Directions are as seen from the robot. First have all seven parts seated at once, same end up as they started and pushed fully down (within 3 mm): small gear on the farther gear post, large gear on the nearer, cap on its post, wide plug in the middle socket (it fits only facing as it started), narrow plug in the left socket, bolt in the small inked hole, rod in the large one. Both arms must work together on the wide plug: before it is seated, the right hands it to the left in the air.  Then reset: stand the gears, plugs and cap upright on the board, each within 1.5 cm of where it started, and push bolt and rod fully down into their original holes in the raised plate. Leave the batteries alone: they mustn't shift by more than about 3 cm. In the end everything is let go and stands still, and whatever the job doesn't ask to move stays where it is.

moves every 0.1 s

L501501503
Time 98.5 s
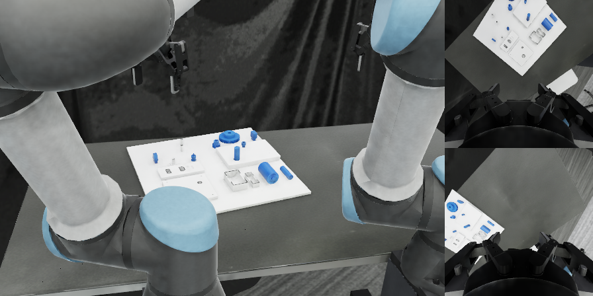C528 R591589504500600499586500450085 L469589480500600499587500451085

L505505510500497500500
L510510521500493500500
L516517532500488500500
L522524542500485500500
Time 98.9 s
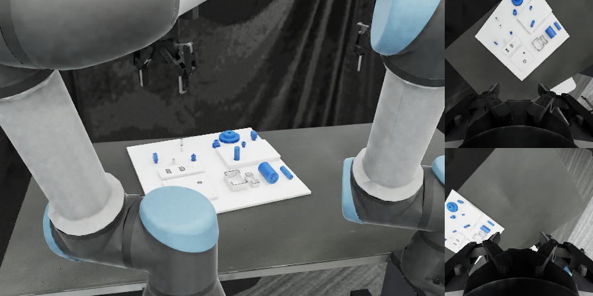C528 R591589504500600499586500450085 L473593488500600500592500460085

L527531548500483500500
L532536552500481500500
L536542552500480500500
L539548552500478500500
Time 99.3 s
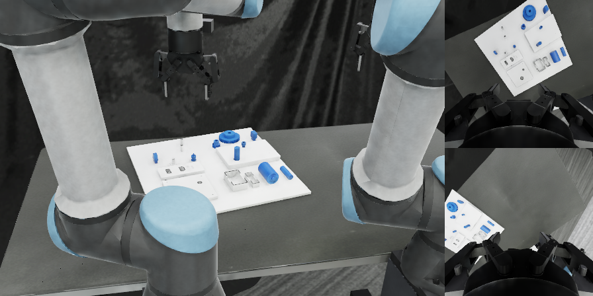C528 R591589504500600499586500450085 L483604505500600500598500480085

L541553549499478500500
L541555545499478500500
L541557540500479500500
L539557534500480501500
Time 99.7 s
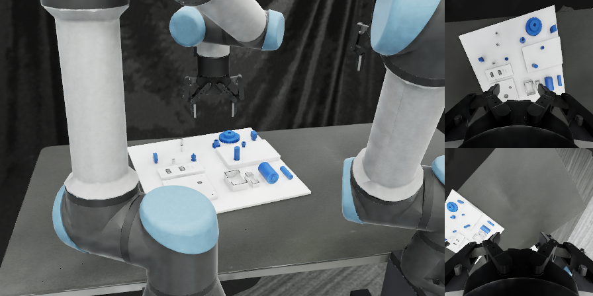C528 R591589504500600499586500450085 L499626523500600500599500511085

L536554527500481501500
L531549521499483500500
L526542515500486500500
L519532510500490500500
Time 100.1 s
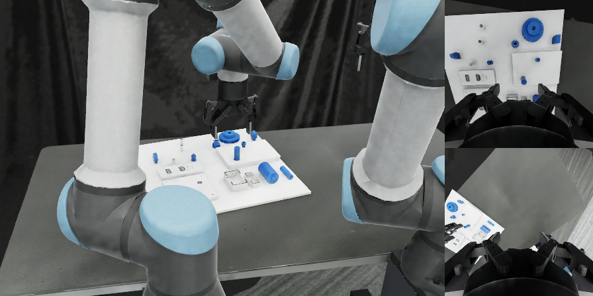C528 R591589504500600499586500450085 L510643531500600500595500532085

L512520505500494500500
L505510501
L502504499
L501502499
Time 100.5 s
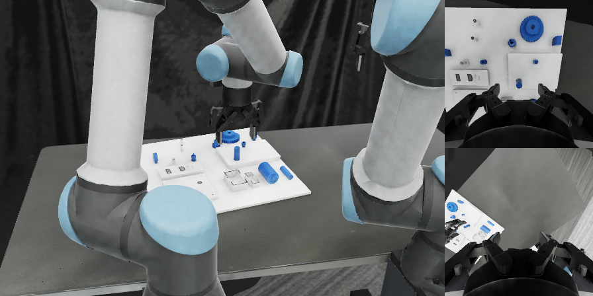C528 R591589504500600499586500450085 L512646532500600500594500535085

L500502499
L500502499
hold
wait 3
L500501499500500500474
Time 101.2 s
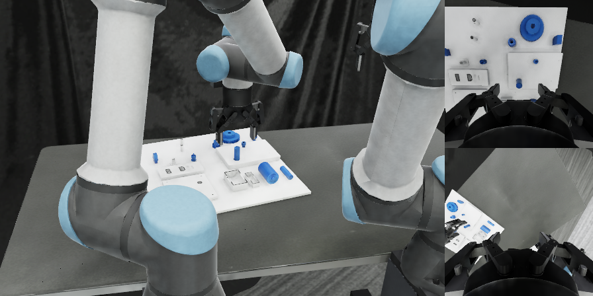C528 R591589504500600499586500450085 L512646532500600500594500535085

L500501499500500500474
L500501500500500500460
L500501500500500500465
L500501500500500500469
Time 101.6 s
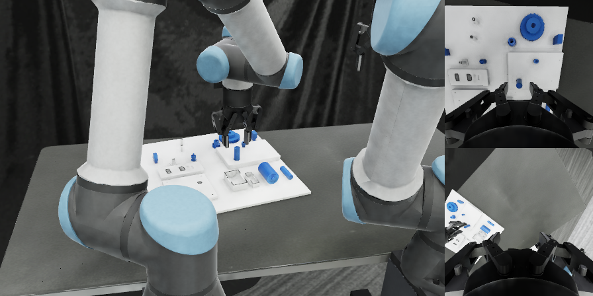C528 R591589504500600499586500450085 L512647532500600500594500535042

L500501500500500500479
L501503499500501500493
L502504497
L502508498
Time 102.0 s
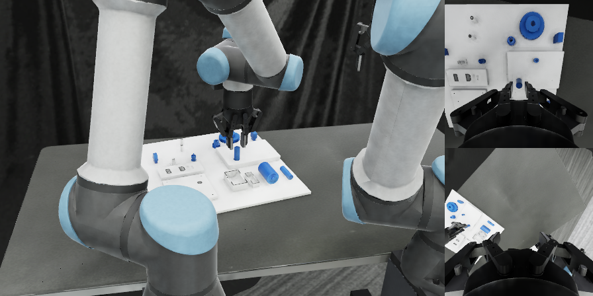C528 R591589504500600499586500450085 L513648531500600500594500534028

L501511499
L500510500
L500508499
L500508499
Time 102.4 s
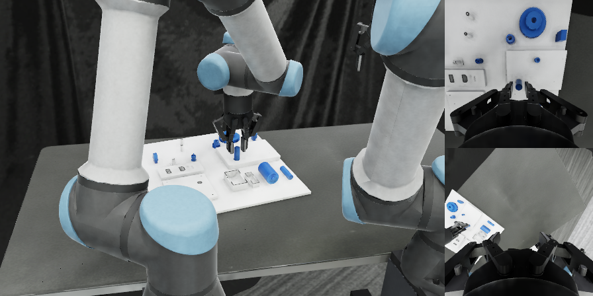C528 R591589504500600499586500450085 L513651531500600500594500534028

L500508500
L500508500
L500504500500500500494
L500502500500500500494
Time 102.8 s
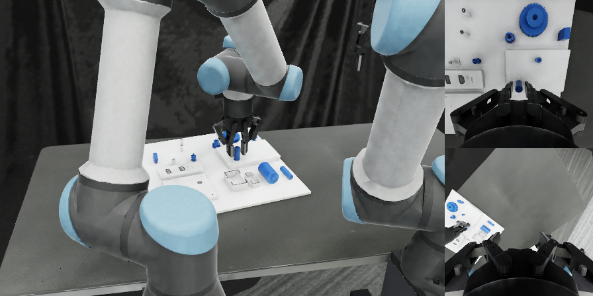C528 R591589504500600499586500450085 L513653531500600500594500534025

L500500500500500500494
hold
hold
hold
L500500500500500500478
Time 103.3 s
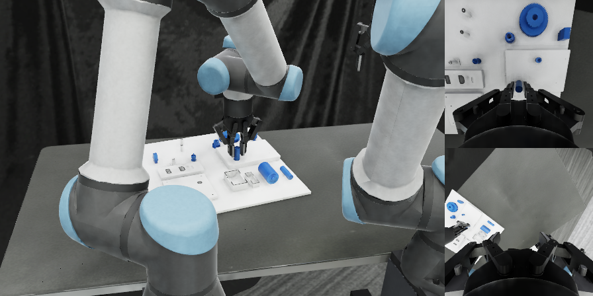C528 R591589504500600499586500450085 L513653531500600500594500534022

L500500500500500500478
L500500500500500500479
L500500500500500500485
L500500500500500500485
L500500500500500500485
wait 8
L500497500
L500494500
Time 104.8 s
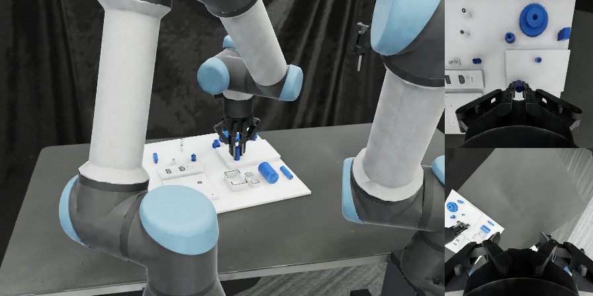C528 R591589504500600499586500450085 L513653531500600500594500534015

L500492500
L500492501
L500492501
L501491501
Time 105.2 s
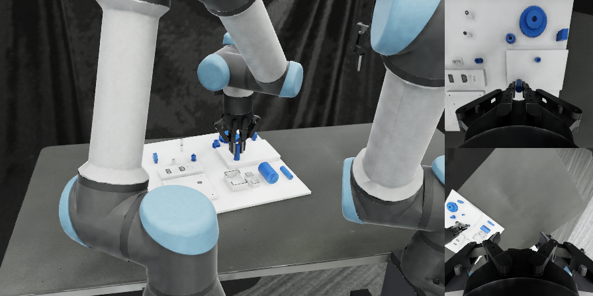C528 R591589504500600499586500450085 L513651531500600500594500534015

L500487501
L500484500
L500488500
L500493501
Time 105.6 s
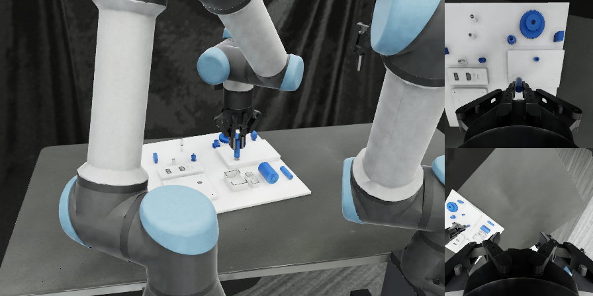C528 R591589504500600499586500450085 L513647531500600500594500534015

L501497502
L500497502
L500497501
L500498501
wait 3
L493499492
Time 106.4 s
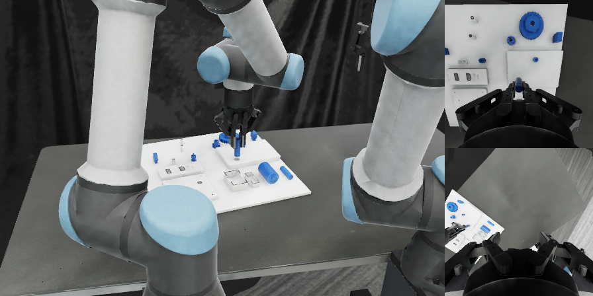C528 R591589504500600499586500450085 L513647531500600500594500534015

L475498471
L454499443
L439502421
L437507413
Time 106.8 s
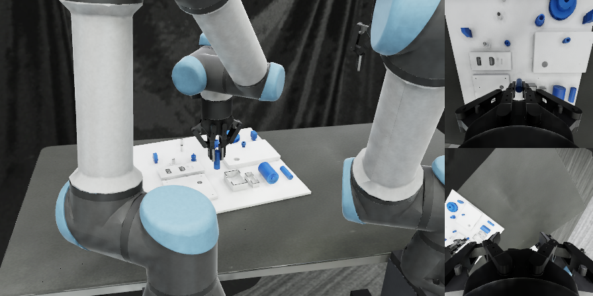C528 R591589504500600499586500450085 L496647510500600500594500534015

L446510420
L464509445
L484505474
L495502493
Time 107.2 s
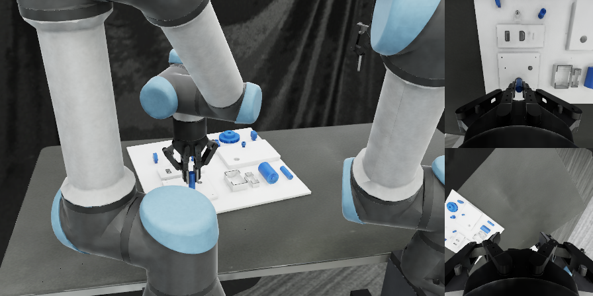C528 R591589504500600499586500450085 L485649492500600500594500534015

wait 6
L500501500
L501502499
L501502499
L500503499
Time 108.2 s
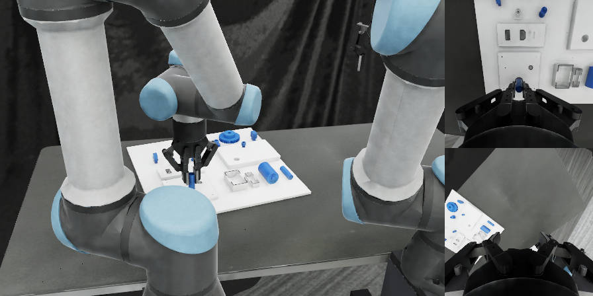C528 R591589504500600499586500450085 L485650492500600500594500534015

L500503500
L500503500
L501503500
L501503499
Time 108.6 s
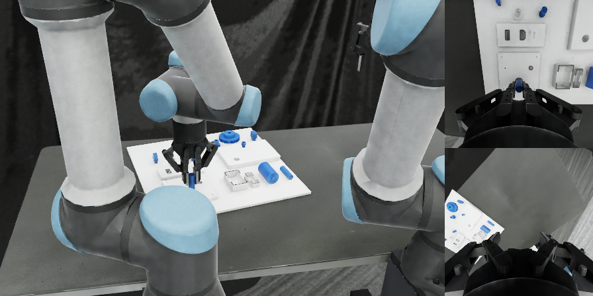C528 R591589504500600499586500450085 L485651492500600501594500534015

L500503499
L500503499
L501503500
L501502500
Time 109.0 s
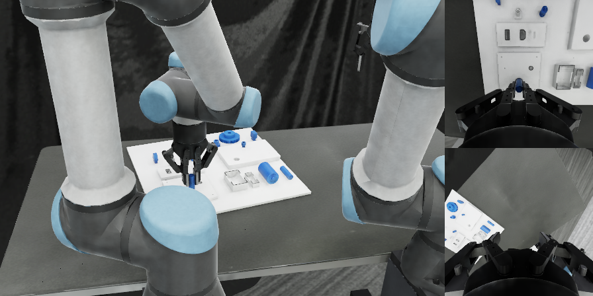C528 R591589504500600499586500450085 L485651492500600501594499534015

L501502500
L501502500
L501502500
L500502499
L500502499
L500502499
L500502499
L500502499
L500502499
L500502499
L500502499
L500502499
L500502499
L500499499
L500497499
L500497499
L501498500
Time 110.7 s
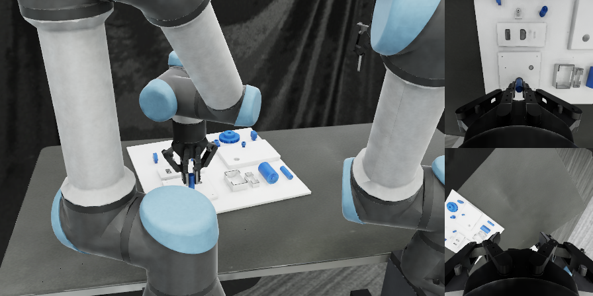C528 R591589504500600499586500450085 L485650492500600500594500534015

L501499500
L501500500
L501501500
L501502500
L501503500
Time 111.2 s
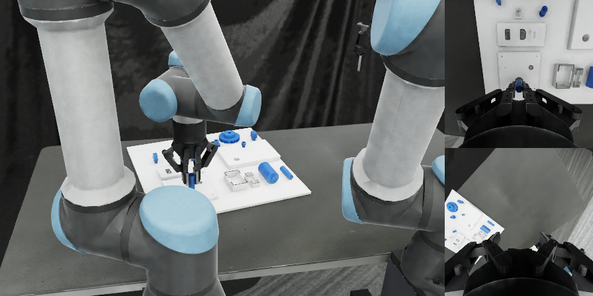C528 R591589504500600499586500450085 L485651492500600500594500534015

L501503500
L500503500
L500503500
L500503500
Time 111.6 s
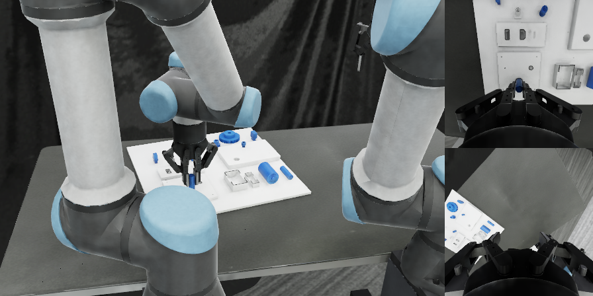C528 R591589504500600499586500450085 L485651492500600501594499534015

L501503500
L500502499
L500502499
L500502499
L500502499
L500500500
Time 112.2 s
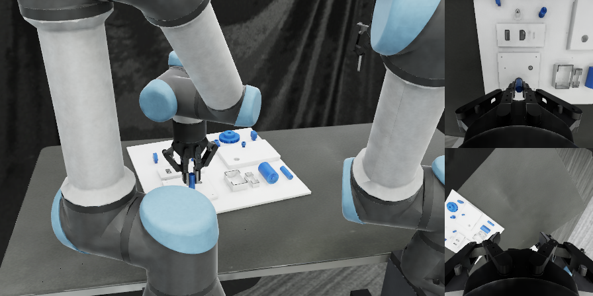C528 R591589504500600499586500450085 L485651492500600501594499534015

L500500500
L500495500
hold
hold
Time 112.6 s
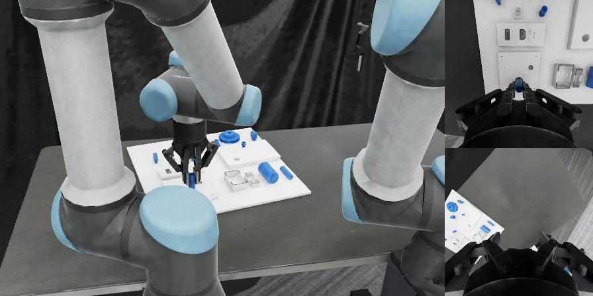C528 R591589504500600499586500450085 L485650492500600500594500534015

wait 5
L500499500
hold
hold
L500501500
L500502500
L500502500
L500503499
L500503499
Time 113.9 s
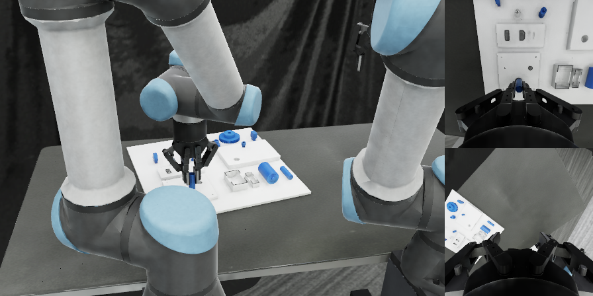C528 R591589504500600499586500450085 L485650492500600500594500534015

L500504499
L500504499
L500504499
L500503499
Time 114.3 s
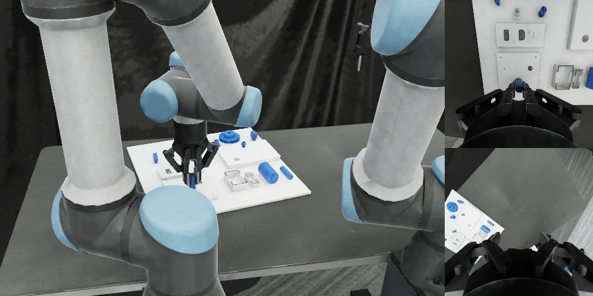C528 R591589504500600499586500450085 L485651492500600501594499534015

L499502499
L499502498
L499502498
hold
hold
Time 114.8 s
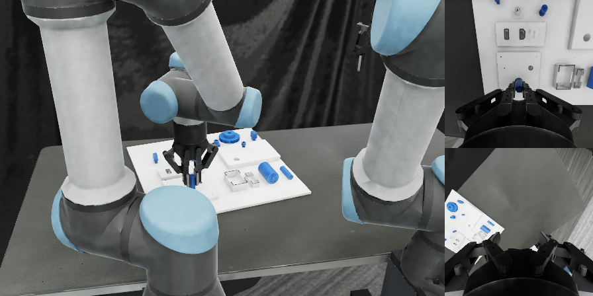C528 R591589504500600499586500450085 L485652492500600500594500534015

hold
L500501500
L500502500
L500503500
L500503500
hold
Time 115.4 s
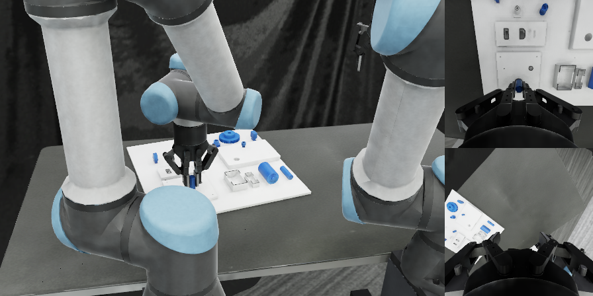C528 R591589504500600499586500450085 L485652492500600500594500534015

hold
L500500499501500500514
L500500499501500500513
L500500500500500500513
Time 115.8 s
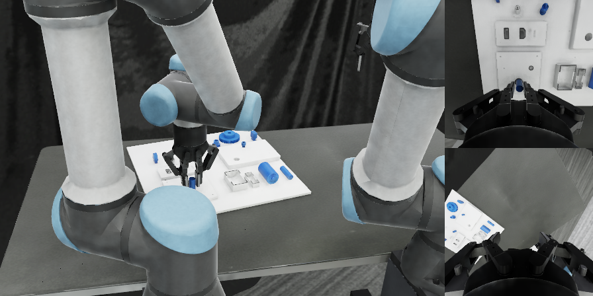C528 R591589504500600499586500450085 L485653492500600501594500534025

L500500501500500500506
hold
hold
hold
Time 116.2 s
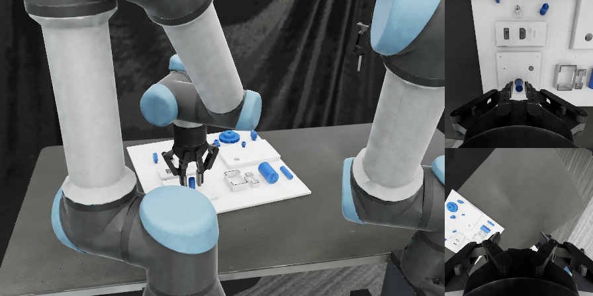C528 R591589504500600499586500450085 L485653492500600501594500534028

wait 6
L500493500
L500487500
L500486500
L500487500
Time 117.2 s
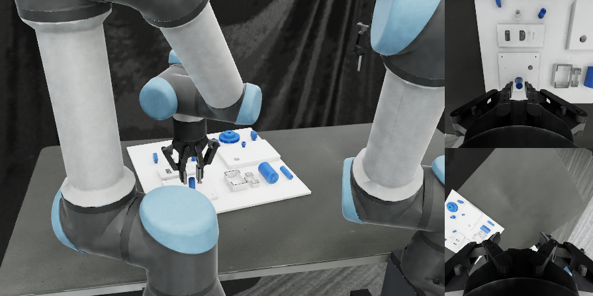C528 R591589504500600499586500450085 L485649492500600501594500534028

L500486500
L500488500
L500494500
hold
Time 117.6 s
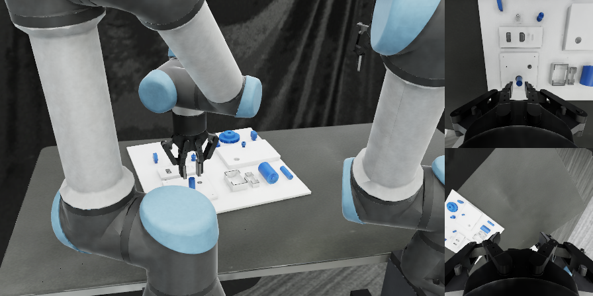C528 R591589504500600499586500450085 L485646492500600501594499534028

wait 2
L504498507
L513495526
L526493551
L538494573
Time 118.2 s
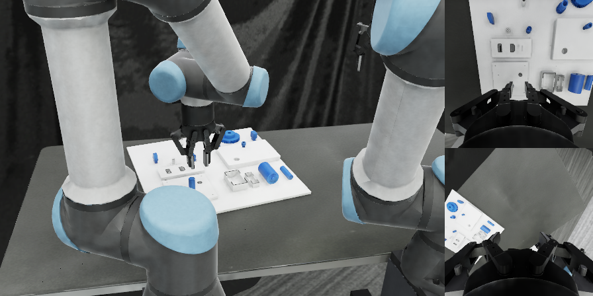C528 R591589504500600499586500450085 L491643504500600501594499534028

L547498586
L553505591
L554512588499500500500
L550518577
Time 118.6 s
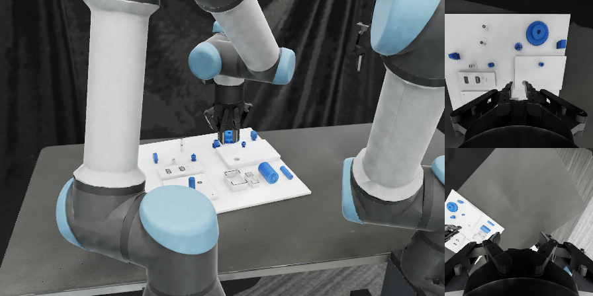C528 R591589504500600499586500450085 L509645536500600501594499534028

L540519560
L527515537
L512508515
L503504502
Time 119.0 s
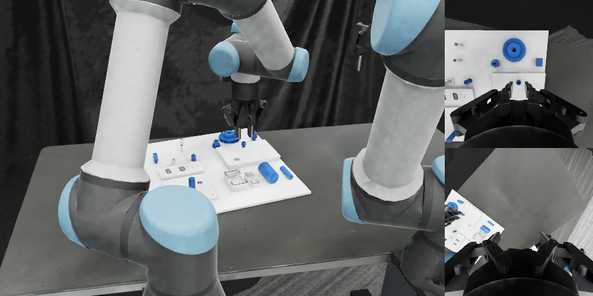C528 R591589504500600499586500450085 L518649549500600501594499534028

L500503499
L500502499
L500502499
L500502499
L500502499
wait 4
L500505500
L500509500
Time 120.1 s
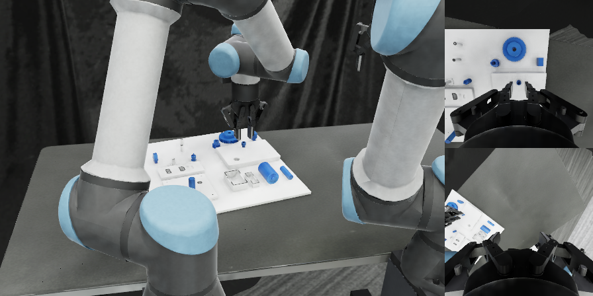C528 R591589504500600499586500450085 L518650549500600500594500534028

L500512500
L500512500
L500508500
L500506500
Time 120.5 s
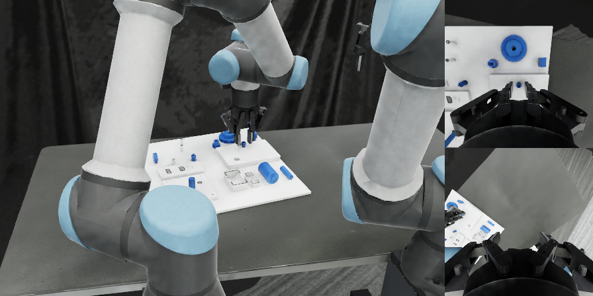C528 R591589504500600499586500450085 L518654549500600500594500534028

L500504500
L500505500
L500505500
L500504500499499500490
